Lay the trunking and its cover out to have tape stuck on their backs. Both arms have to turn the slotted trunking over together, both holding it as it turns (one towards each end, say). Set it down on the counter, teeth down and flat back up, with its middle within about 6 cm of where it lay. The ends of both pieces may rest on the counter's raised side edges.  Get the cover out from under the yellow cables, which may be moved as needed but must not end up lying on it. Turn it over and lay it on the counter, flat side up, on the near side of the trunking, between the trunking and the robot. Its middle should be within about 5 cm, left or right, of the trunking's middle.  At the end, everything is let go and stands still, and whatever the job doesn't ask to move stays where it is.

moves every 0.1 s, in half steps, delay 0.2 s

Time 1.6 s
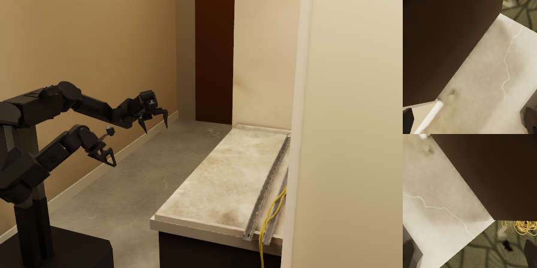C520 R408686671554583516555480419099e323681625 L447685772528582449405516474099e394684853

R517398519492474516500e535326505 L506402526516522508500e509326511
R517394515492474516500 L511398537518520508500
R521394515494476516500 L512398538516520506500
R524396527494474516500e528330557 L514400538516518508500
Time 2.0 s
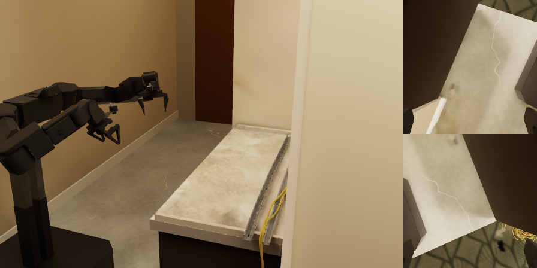C520 R409665679538589524575485436099e331648624 L444664774512587453401513498099e398651857

R523392523492476516500e522320578 L512396534518518507500e465294437
R524388516491478515500 L509388527520524507500e460280395
R527390517493478514500 L506410524520524500500e467324405
R525436498492494506500e511386589 L514436529517510495500e474380437
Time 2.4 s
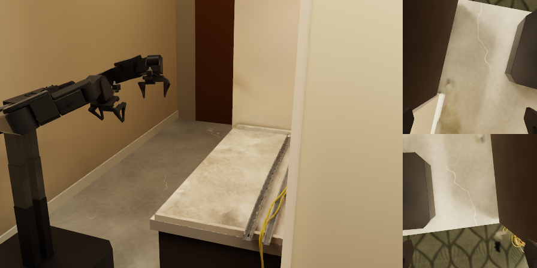C520 R411644688520593530590494458099e337617635 L443647779498590457401506516099e394620852

R523472477491510499500 L517464525511496495500
R506490478500506500500 L509490511
R503500481e495472498 L506502504504500505500e515496505
R501498487e493466499 L502494499502502506500e518498508
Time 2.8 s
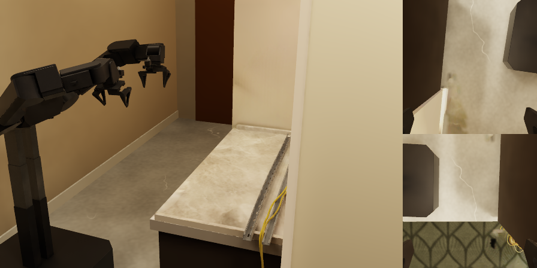C520 R414633692513595527594496466099e339597651 L444637783497593464403506524099e390600842

R497490482e493458499 L500490494499502507500e515486505
R494474492e492454501 L501476508e502472506
R495472493e491450504 L498468505e500466504
R495472493e492452501 L498466505e500466504
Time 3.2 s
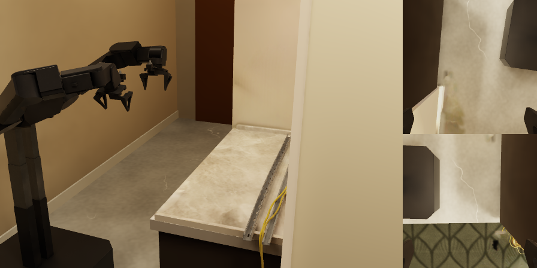C520 R415637690513595529593498464099e340595651 L445640782494594466403503525099e392601841

R494474496e493456499 L498466505e500466504
R494474496e495458498 L499466507e500466504
R494474496e493464499 L499464507e498468505
R500432511498488505500e517454530 L494466511503508497500e496460500
